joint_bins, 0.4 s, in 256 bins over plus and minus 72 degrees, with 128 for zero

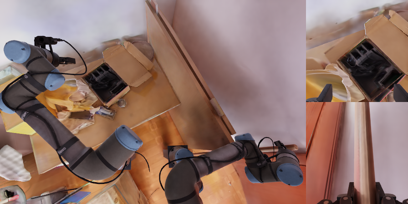R joints -164 -72 -121 -31 96 -186, 42 -742 1178, 31 -64 -71, 91 42 2, 31. L joints -46 -88 -77 -85 73 41, 539 449 1294, 46 1 -89, 0 -100 -1, 87. Camera 70 -1 1995, 30 -3 -95, -4 -100 2

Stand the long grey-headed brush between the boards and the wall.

133 137 131 124 118 136 0 128 128 128 128 128 128 254
